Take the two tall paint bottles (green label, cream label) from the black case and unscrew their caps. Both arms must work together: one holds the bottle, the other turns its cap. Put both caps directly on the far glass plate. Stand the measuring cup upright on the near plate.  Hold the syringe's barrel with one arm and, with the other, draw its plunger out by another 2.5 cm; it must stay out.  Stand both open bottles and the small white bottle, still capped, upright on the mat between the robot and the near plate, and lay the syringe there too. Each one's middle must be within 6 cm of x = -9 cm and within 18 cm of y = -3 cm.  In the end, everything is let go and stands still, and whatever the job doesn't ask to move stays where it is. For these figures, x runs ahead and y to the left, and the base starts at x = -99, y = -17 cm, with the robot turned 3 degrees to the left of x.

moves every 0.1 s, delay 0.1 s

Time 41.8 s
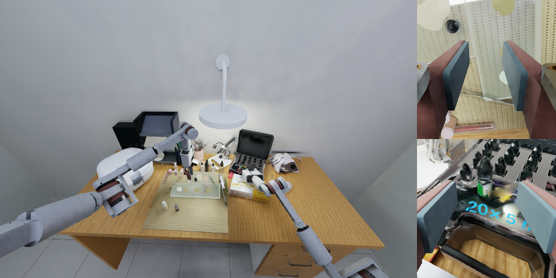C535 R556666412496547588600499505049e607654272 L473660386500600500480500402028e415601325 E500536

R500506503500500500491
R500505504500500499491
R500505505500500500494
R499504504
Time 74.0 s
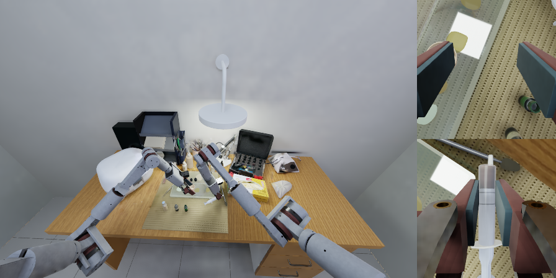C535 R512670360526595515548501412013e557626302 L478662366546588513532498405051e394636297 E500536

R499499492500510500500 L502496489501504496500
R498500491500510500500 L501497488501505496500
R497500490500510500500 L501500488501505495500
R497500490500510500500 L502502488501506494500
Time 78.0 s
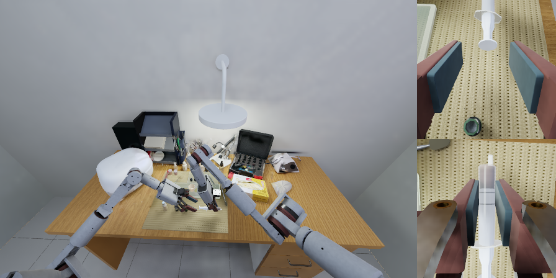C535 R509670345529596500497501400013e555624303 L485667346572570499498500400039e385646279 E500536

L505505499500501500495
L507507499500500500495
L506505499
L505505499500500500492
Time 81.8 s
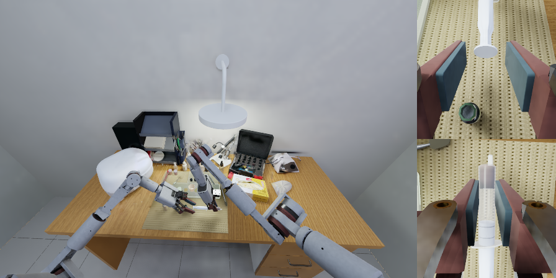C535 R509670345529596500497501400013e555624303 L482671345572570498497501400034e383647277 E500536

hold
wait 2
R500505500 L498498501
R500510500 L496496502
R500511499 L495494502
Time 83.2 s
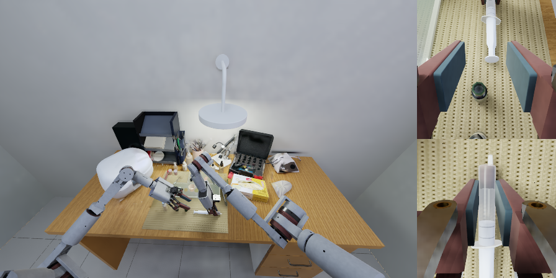C535 R509680345529596500498501400013e557627302 L476666347572570498496501400034e380644279 E500536

R500501499500501500523
R500500500500500500517
hold
hold
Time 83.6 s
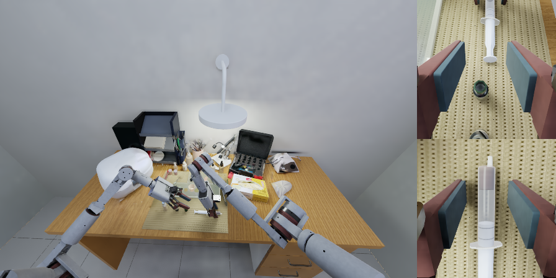C535 R510680345530595499496501400035e557627302 L476665347572570498497501400034e380644280 E500536

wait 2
R500488500500500500506 L499490506500500501506
R500476500500500500506 L499481511500500503506
R499463501500500500513 L499471518500500505514
R499453501500500500510 L498464522501500506511
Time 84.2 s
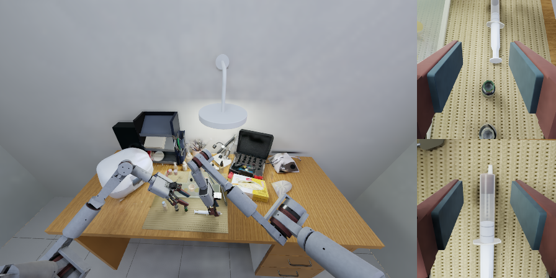C535 R510674345530595499496500400042e557624303 L475660351569572498497500400041e380641285 E500536

R499460502501499501511 L498468519502500505512
R499471502501499501506 L499475515501500503507
R499485501 L500488508
R499496501 L500498502
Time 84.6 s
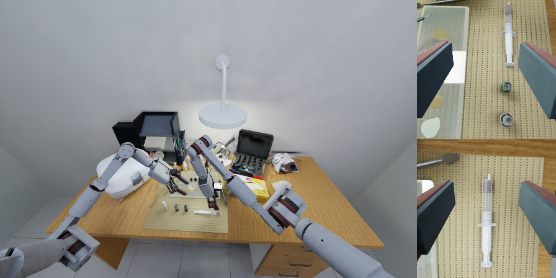C535 R510659345530595500496501400053e555619308 L474648358565576499497501400054e382633296 E500536

hold
hold
hold
hold
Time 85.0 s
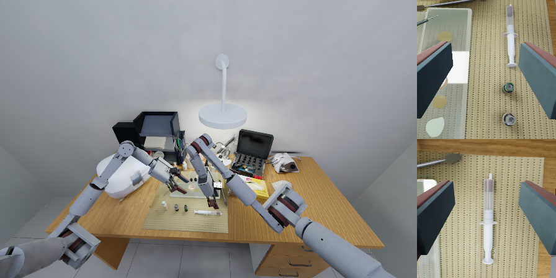C535 R510658346530596500496501400054e555618308 L474647358565576499497501400054e382632297 E500536

hold
hold
hold
hold
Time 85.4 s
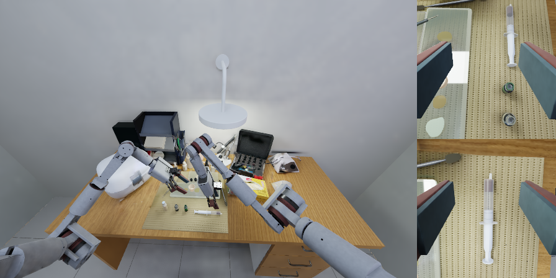C535 R510658346530596500496501400054e555618308 L474647358565576499497501400054e382632297 E500536

hold
hold
hold
hold
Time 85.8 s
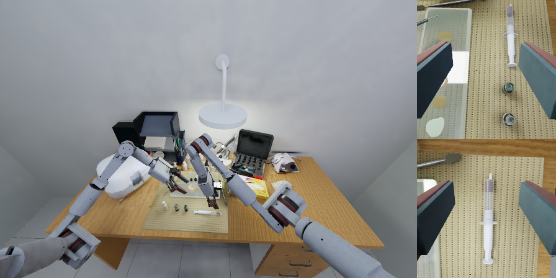C535 R510658346530596500496501400054e555618308 L474647358565576499497501400054e382632297 E500536

done
